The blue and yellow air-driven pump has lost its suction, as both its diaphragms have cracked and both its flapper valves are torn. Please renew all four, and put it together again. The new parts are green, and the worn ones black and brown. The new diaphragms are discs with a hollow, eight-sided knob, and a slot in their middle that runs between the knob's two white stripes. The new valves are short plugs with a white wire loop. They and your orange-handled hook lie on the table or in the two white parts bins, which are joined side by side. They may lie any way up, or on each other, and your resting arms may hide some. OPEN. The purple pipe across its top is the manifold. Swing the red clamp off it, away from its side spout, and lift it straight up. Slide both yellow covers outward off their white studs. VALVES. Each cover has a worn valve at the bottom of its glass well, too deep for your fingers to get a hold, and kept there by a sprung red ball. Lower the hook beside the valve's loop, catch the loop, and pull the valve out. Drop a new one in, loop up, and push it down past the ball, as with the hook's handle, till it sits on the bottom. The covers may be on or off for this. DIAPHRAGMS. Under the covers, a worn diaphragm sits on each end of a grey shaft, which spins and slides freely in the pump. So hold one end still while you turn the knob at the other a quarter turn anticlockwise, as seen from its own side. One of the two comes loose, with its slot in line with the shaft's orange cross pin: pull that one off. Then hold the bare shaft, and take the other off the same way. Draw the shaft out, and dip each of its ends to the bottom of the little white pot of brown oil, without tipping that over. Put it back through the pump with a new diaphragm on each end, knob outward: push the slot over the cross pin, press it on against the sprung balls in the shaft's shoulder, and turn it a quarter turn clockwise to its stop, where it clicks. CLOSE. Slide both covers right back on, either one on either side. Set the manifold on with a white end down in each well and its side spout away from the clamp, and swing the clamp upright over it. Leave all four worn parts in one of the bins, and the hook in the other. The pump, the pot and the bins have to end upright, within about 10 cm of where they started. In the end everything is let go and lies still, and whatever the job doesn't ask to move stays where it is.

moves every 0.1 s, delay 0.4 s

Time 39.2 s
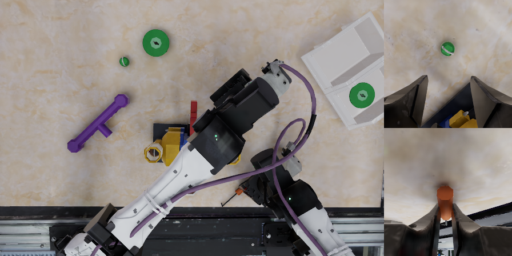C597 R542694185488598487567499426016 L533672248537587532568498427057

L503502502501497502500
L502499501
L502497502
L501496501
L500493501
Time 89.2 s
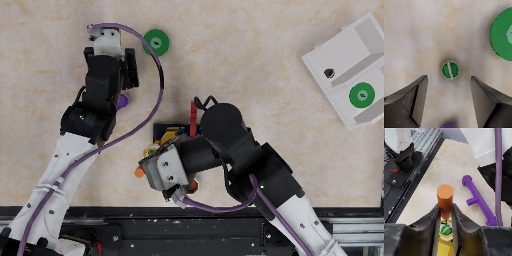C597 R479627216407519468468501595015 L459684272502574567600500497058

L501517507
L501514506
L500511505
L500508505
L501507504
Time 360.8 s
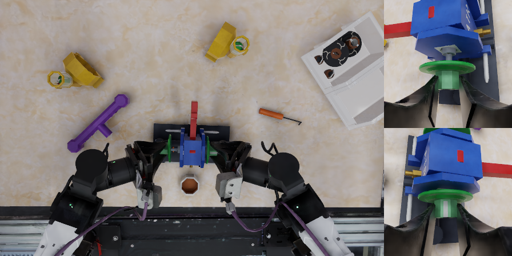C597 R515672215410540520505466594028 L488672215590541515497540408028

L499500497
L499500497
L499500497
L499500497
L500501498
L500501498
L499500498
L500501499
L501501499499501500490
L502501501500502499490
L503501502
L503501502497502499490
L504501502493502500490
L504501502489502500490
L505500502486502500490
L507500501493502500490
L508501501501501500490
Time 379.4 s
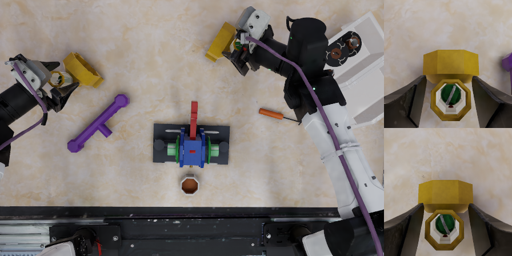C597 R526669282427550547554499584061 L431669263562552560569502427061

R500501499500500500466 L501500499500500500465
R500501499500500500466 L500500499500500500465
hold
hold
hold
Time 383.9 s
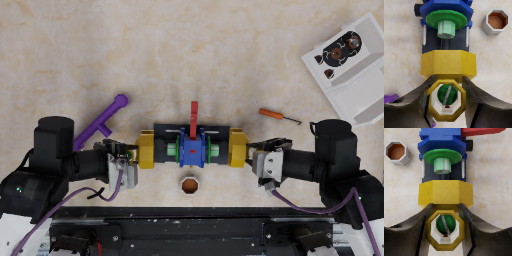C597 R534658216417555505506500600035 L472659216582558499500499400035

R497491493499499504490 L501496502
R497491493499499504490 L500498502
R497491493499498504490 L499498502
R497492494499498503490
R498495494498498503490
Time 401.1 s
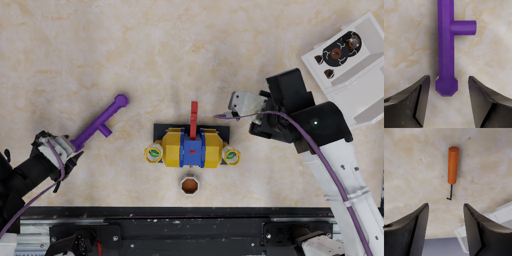C597 R559675235499600500526501596048 L430676220551573546568499426052

R501504500499501497500
R501504500
R501504499
R502504498
R501504498
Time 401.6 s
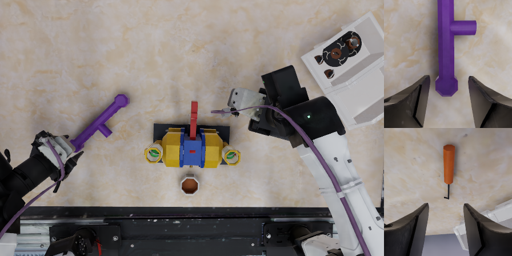C597 R560676236504600499527500596048 L430676220551573546568499426052

R501502498
R501501498
hold
hold
hold
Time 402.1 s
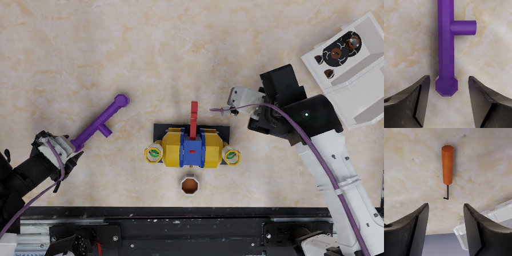C597 R560677236505600498528500596048 L430676220551573546568499426052

R501512500 L502504502
R501523501 L504508504
R501531502 L505511507501500500500
R501535502 L505512510
R501532503 L505512512
R501528504 L504512514503500502500
R501525504 L506515516503499502500
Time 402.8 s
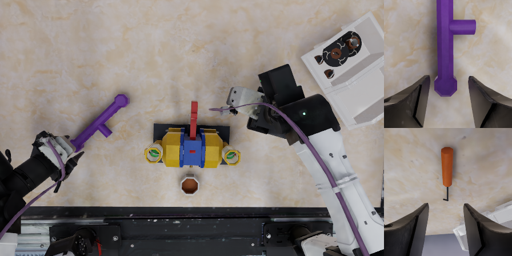C597 R560681236506600498528501596048 L430677219551573546568498427052

R501523503 L507516517503499502500
R502520503 L508515518503499502500
R502515502 L504510517503499502500
R502510502 L503508516503499502500
R502507501 L503507515503499502500
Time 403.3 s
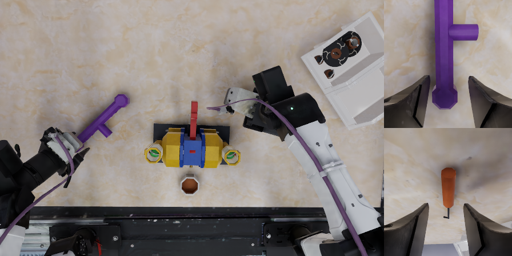C597 R560690236506600497528501596048 L433683222552572546568498426052

R503506500 L504507513502499502500
R503506499 L505508512
R503506499 L504508511
R503505499 L504508511
R502504500 L503507510
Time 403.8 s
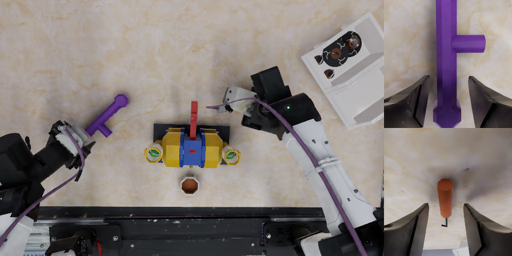C597 R560692237506600498528500596048 L435686225551572546568499427052

R501502500 L502504509
L501502507
L500501506
L500502505
L501501505
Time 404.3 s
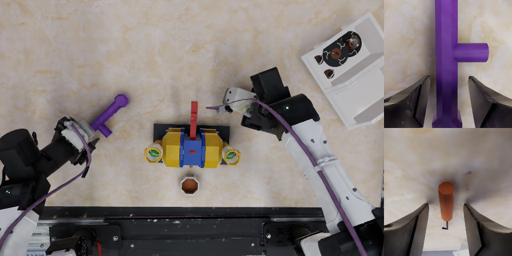C597 R560694237506600498528500596048 L437688227551573546568499427052

L501501504
L500501503
L499501502
hold
hold
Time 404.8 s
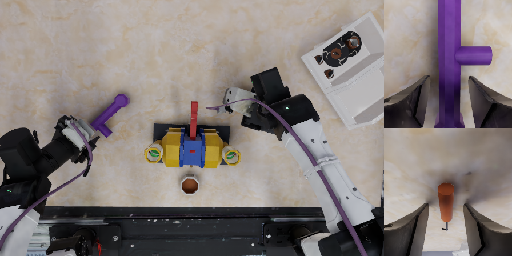C597 R560694237506600498528500596048 L437689228550572547568501427052

hold
hold
R500500500500500500460 L500499500500500500460
R500500500500500500460 L500499500500500500460
R500499500500500500463 L500499500500500500460
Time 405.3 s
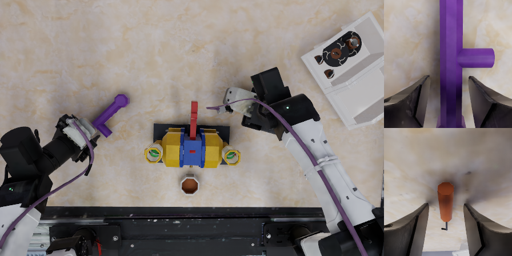C597 R560694237506600498528500596048 L437689228550573548568501427052

R500500500500500500485 L500499500500500500477
R500500500500500500485 L500499500500500500476
R500500500500500500485 L500499500500500500476
hold
hold
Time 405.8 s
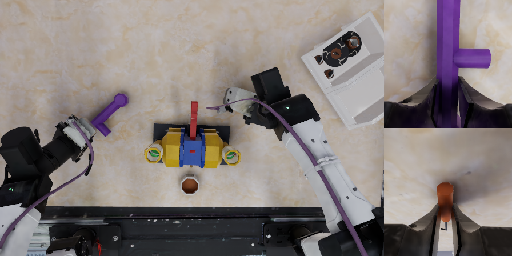C597 R560694237506600498528500596015 L437689228550573548568501427024

R500500500
hold
R500480500 L501478499
R499461500 L503456499500501500490
R505445502502505501490 L509435498500503500490
R509434507505510502490 L515420502503506499490
R516441506507515502490 L519426500503507499490
R521450504507518503490 L519440493499507498490
R521462502506519503490 L518452489496506498490
R520468503506519503490 L518454489496506498490
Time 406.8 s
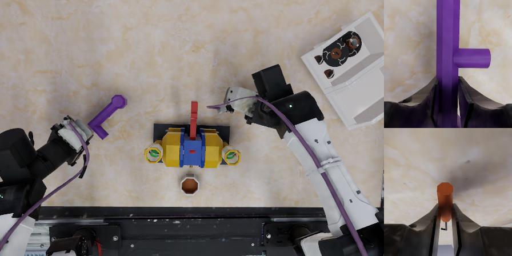C597 R561686238506600497529501596015 L438675229549573548567503426024

R517468506508520503490 L520450491499507499490
R515466508510520504490 L521449493500507499490
R515464509511520504490 L526452491500509499490
R516464510511520505490 L531456490500510499490
R516465510511520505490 L534462490499512499490
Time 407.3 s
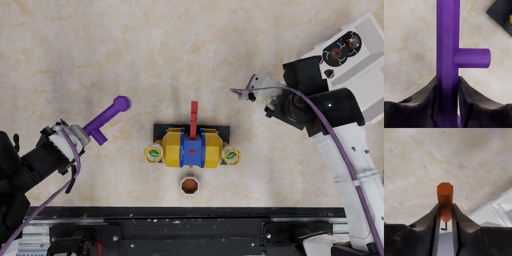C597 R571677239505600499548498588015 L444656228553573543562501421024

R516466510511520505490 L539472489499513499490
R516467509511520504490 L542480490498514499490
R515467509511520504490 L544486490499515499490
R515468510511520504490 L546488491499515499490
R516468510511520504490 L546489493501515499490
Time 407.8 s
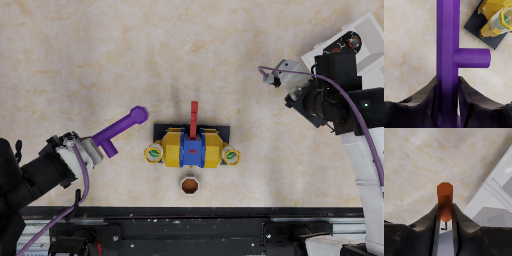C597 R579671241504600505567494574015 L455641225558573535550502413024

R516469510512520504490 L546490494501515498490
R516471510512520504490 L547491494502516498490
R516472510512520504490 L547490495502516498490
R516472512513520504490 L548490495502516497490
R517473514514520504490 L549491495503516497490
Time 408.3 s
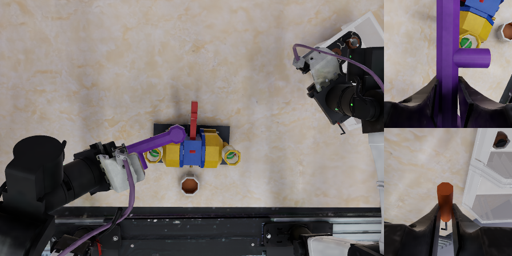C597 R587666244504599510581491557015 L472640220563575519530499405024

R518474515514521503490 L549492495502516497490
R516474516514520503490 L546493495502515497490
R520474519516522503490 L533500498503511496490
R523477520517525503490 L520507500503508496490
R527481521517527503490 L510509502504505496490
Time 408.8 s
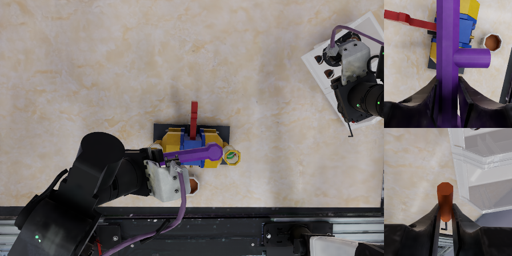C597 R595665244504599512592491537016 L490641217565576505511497401024

R529482522517529503490 L508509503504504496490
R529484523517529503490 L508503503504503495490
R529485524517529503490 L508498503504503495490
R530487525517529503490 L506496502503503496490
R530489526517529502490 L505495501503503496490
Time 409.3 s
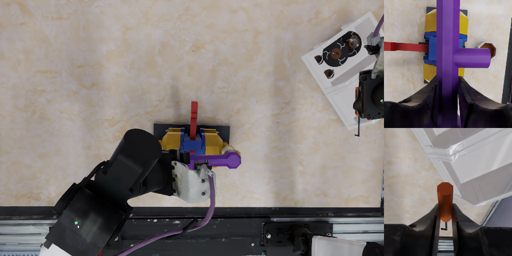C597 R605663246507598519599491509016 L496645215565576499503496400024

R530496527517529502490 L505495500503503496490
R528502527515527502490 L505495500503503496490
R521504524513520502490 L505495500502502496490
R513510518509513501490 L504495499502502497490
R505513514507508500490 L503494498501502497490
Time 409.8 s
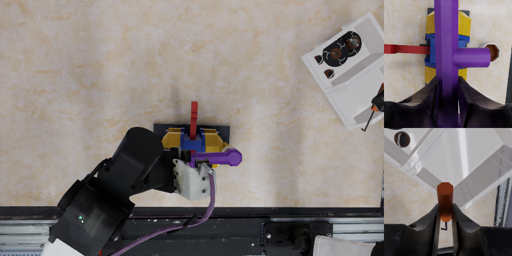C597 R616663249512596527597495475016 L497646216565576499502497400024

R502513513506505500490 L503494498
R502511513506504499490 L502494498
R503507514507503499490 L502495499
R503506514506502498490 L501497499
R502505513506502499490 L501498500
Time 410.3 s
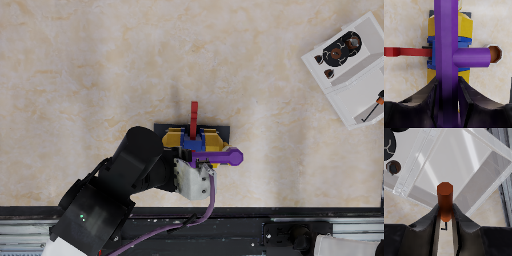C597 R621668251515594530592498460016 L497646217567575499501499400024

R502504513506502499490
R502505512505502499490
R502503511505502499490
R502500511505502499490
R502498511505502499490
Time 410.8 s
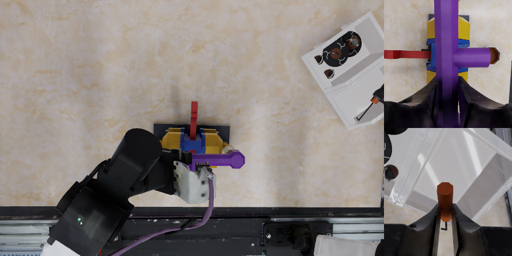C597 R621672252515594531591499459016 L498645216568573499500499400024

R502497510505502499490
R501497510505502499490
R501497510505502499490
R501497509504502499490
R501496507503501499490
